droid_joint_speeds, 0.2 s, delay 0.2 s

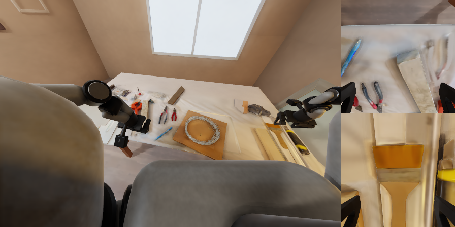R joints -47 84 -51 -76 84 52 -5, 398 -583 76, 24 -14 -96, -27 -96 7, 77. L joints -69 89 -78 -134 -71 -46 -32, 341 216 109, 25 -7 -97, 23 97 -1, 89. Torso joints 699. Base. Camera 64 60 502, 70 0 -72, 1 -100 1

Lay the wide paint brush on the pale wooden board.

[0.00, 0.00, 0.00, 0.00, 0.00, 0.00, 0.00, 0.15, -0.01, 0.01, 0.00, 0.00, 0.01, 0.00, 0.00, 0.00, 0.000, 0.000, 0.000, 0.00]
